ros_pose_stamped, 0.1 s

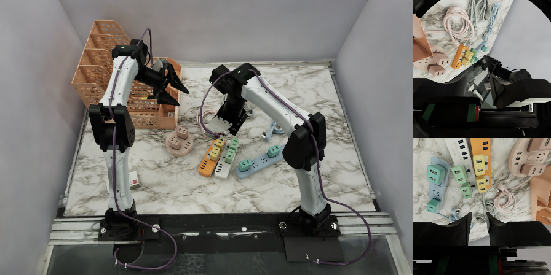R 328 -47 156, -11 15 -98, 53 84 7, 37. L 409 128 213, -2 -82 -58, 27 -56 78, 57. Camera -180 46 948, 50 -1 -87, -2 -100 0
right_pose: {position: {x: 0.3277, y: -0.0471, z: 0.1556}, orientation: {x: -0.273, y: -0.957, z: -0.059, w: 0.076}}
right_gripper: {position: 0.0368}
left_pose: {position: {x: 0.4085, y: 0.1277, z: 0.2130}, orientation: {x: 0.880, y: 0.119, z: -0.071, w: 0.455}}
left_gripper: {position: 0.0573}

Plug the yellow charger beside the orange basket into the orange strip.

finished: true
